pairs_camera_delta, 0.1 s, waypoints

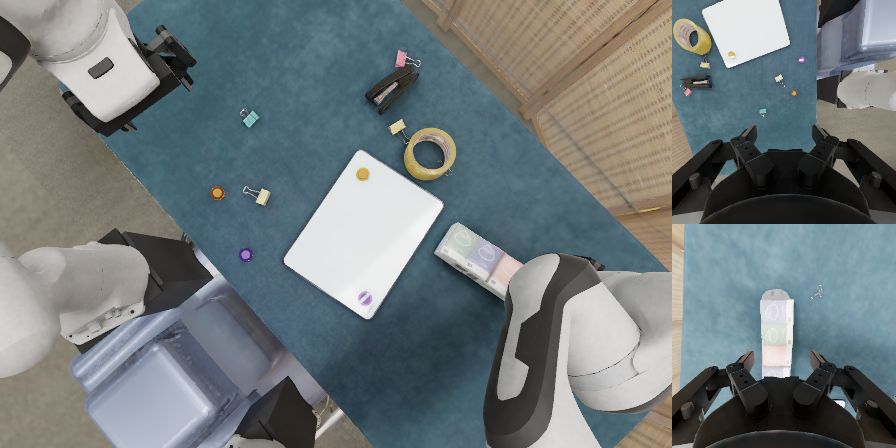R 369 125 699, 0 11 99, -53 85 -9, 85. L -239 -161 530, -1 10 100, -79 61 -7, 85. Camera 841, 0 -11 -99

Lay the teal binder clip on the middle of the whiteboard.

R: position x=+2 y=+0 z=-5 rotation rx=+0.2 ry=+0.0 rz=+0.6 grip=+1 | L: position x=-1 y=+1 z=+0 rotation rx=-0.2 ry=+0.1 rz=-0.2
